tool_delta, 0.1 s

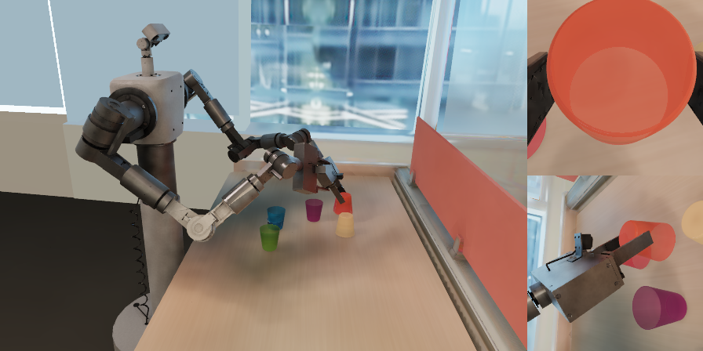R 228 530 1441, 64 45 63, -5 84 -54, 94. L 338 695 1631, 54 82 -20, -34 -1 -94, 61. Camera 808, 0 34 94, 100 0 0

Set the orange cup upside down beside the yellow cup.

R420519535482489485501 L500500500500500500484
